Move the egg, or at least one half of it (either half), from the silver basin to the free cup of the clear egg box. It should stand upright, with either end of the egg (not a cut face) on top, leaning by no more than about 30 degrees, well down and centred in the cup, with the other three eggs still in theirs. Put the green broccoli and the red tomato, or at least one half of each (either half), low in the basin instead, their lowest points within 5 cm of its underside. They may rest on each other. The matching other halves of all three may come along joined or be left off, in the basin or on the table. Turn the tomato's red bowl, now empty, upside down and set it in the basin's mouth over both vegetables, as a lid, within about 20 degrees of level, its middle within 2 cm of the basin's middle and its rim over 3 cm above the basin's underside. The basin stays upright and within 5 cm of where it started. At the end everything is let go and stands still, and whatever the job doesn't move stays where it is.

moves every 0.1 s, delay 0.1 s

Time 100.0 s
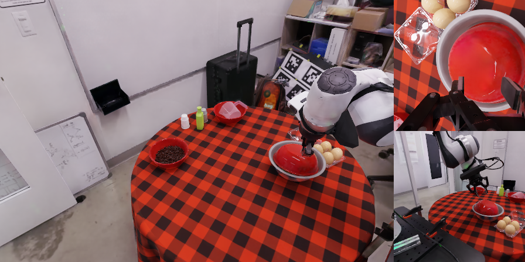C538 R583638400515590541472543414046e612492318

R494522495
R494521495
R494520495
R493518492
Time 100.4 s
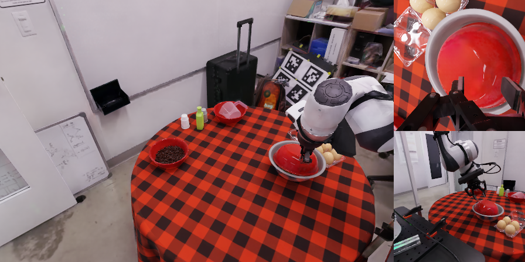C538 R583644397516590540472543414046e607495319

R493516490
R493514489
R494512490
R494510491
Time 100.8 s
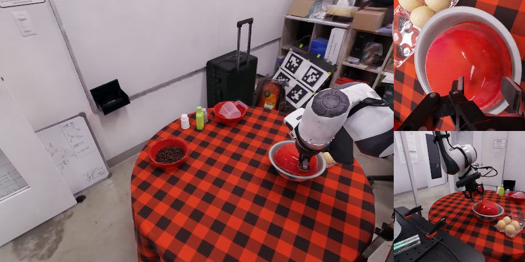C538 R581648395516590541472543414046e604497320

R496507495
R496507496
R497507496
R497508495
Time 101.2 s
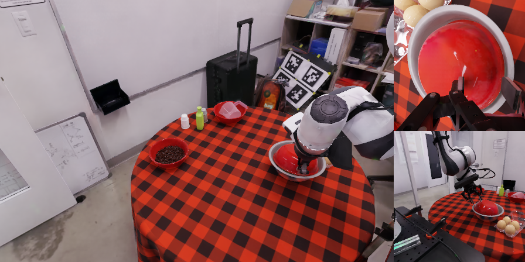C538 R580650392516590541472544414046e602498320

R497509494
R497507496
R498505497
R499505498
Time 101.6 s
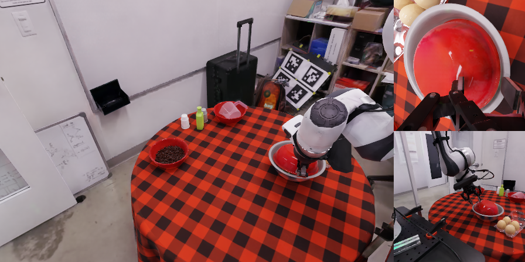C538 R580652391515590541472544415046e600499320

R500505498
R500505498
R500505498
R500504499
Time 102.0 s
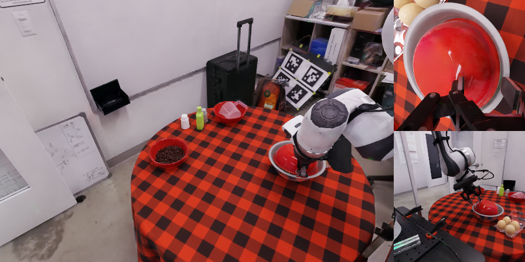C538 R580652391515590541472544415046e600499320

R500504499
R500504499
R500504499
R500504499
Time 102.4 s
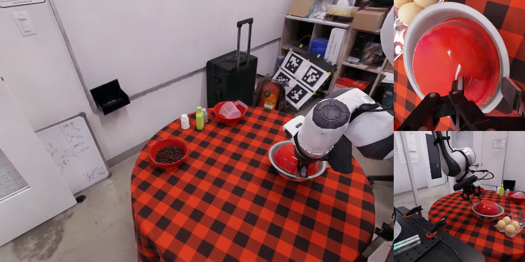C538 R579652391514590542471544415046e599499319

R500504499
R500504499
R501502500
R501500501
R500485499
R500471496
R498456492
R499444487
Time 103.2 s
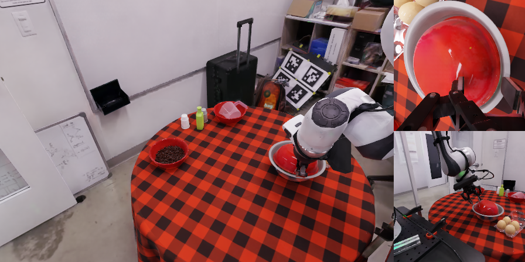C538 R579652392514590542471544415046e599499319

R500435481
R503432477
R507446479
R510462482
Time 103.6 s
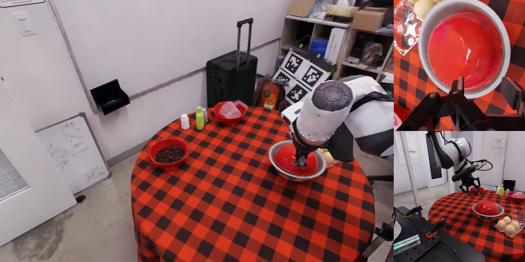C538 R575638390513589543471545416046e608491313

R511477485
R511486488
R506488493
R502488498
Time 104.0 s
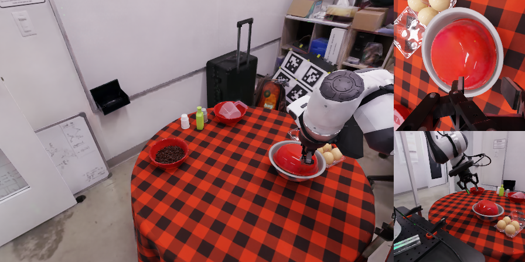C538 R578633386515590541470544415046e615486309

R499490501
R498493502
R498498502
R498501501
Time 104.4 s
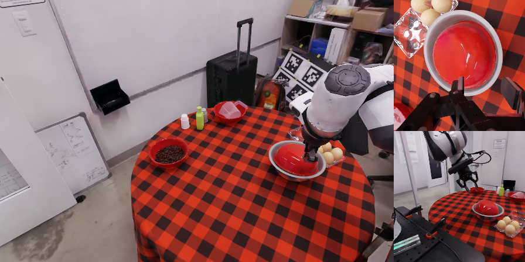C538 R578630386514590541471544415046e618485307

R498503501
R499503501
R499503501
R499503502
R499503502
R499503502
R499503502
R499502502
R498501502
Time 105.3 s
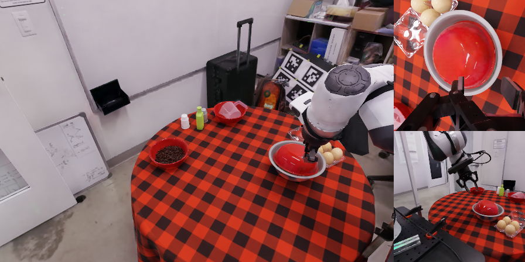C538 R578630386514590541472544415046e618485307

R498500502
R498500502
R498500501
hold
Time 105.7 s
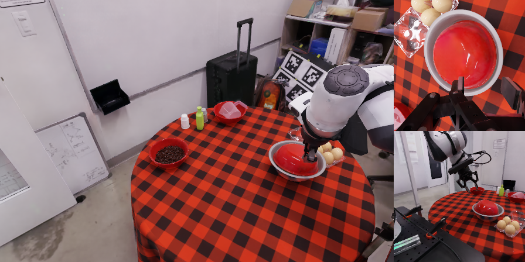C538 R578630386514590541472544415046e618485307

hold
hold
hold
hold
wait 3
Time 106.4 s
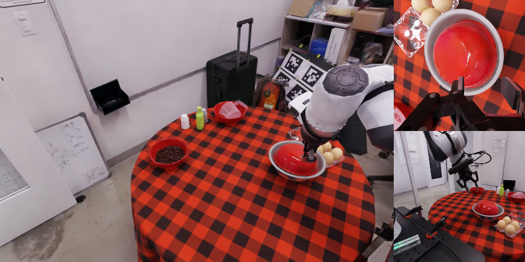C538 R578630386514590542471544415046e618485308

hold
hold
hold
hold
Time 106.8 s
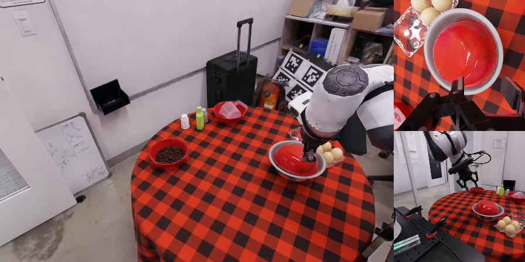C538 R578630386514590542471544415046e618485307

hold
hold
hold
hold
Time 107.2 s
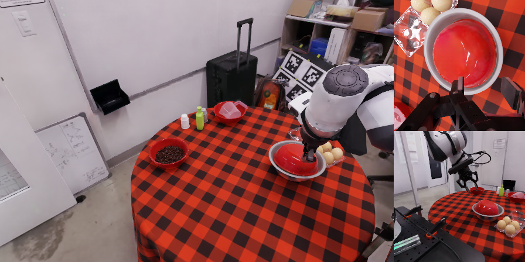C538 R578630386514590542471544415046e618485307

done
